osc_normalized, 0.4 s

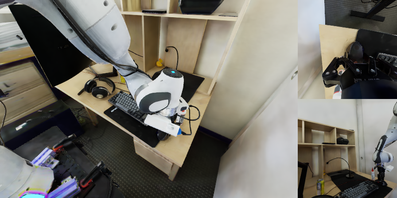R 494 -270 27, 0 2 -100, -13 99 1, 69. Camera 161 -418 555, 62 45 -65, 58 -81 -1

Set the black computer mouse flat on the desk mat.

[-0.082, 0.161, -0.067, -0.003, -0.006, -0.150, 0.34]
